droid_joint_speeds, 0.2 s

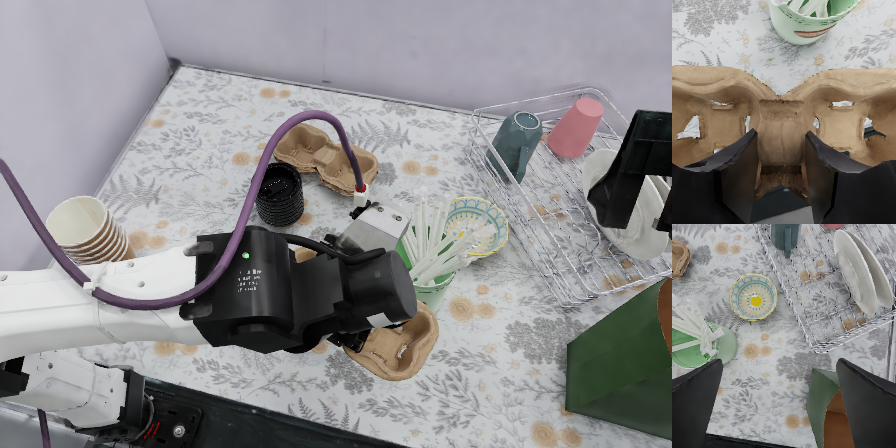R joints 6 74 104 -67 -3 0, 296 -262 379, 80 13 -58, 14 -99 -2, 91. L joints -70 87 86 -62 -28 -45, 171 9 215, 58 -21 -78, -31 -95 3, 34. Camera -31 -23 750, 51 13 -85, 24 -97 0

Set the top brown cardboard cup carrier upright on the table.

[0.21, 0.20, 0.21, -0.02, 0.10, 0.09, 0.00, -0.17, 0.09, -0.41, 0.39, -0.07, -0.14, 0.70]
